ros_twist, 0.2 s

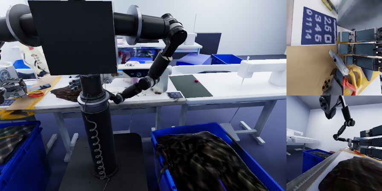R 227 174 126, -73 69 -2, -61 -63 48, 114, tips -110 -43 143, -160 -172 130, -135 -194 129, -107 -211 121. L 335 622 16, 4 -3 -100, 80 60 2, 7, tips -113 71 126, -99 99 119, -61 98 114, -41 119 108. Camera -812 -185 621, 87 -10 -49, -11 -99 0

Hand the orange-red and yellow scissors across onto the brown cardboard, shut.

right_twist: {linear: {x: 0.000, y: 0.000, z: 0.000}, angular: {x: 0.00, y: 0.00, z: 0.00}}
right_gripper: {position: 0.114}
right_thumb: {thumb_x: 0.000, thumb_y: 0.000, thumb_z: 0.000}
right_index: {index_x: 0.000, index_y: 0.000, index_z: 0.000}
right_middle: {middle_x: 0.000, middle_y: 0.000, middle_z: 0.000}
right_ring: {ring_x: 0.000, ring_y: 0.000, ring_z: 0.000}
left_twist: {linear: {x: 0.002, y: 0.001, z: -0.009}, angular: {x: -0.09, y: -0.06, z: 0.01}}
left_gripper: {position: 0.006}
left_thumb: {thumb_x: 0.000, thumb_y: 0.000, thumb_z: 0.000}
left_index: {index_x: 0.000, index_y: 0.000, index_z: 0.000}
left_middle: {middle_x: 0.000, middle_y: 0.000, middle_z: 0.000}
left_ring: {ring_x: 0.000, ring_y: 0.000, ring_z: 0.000}
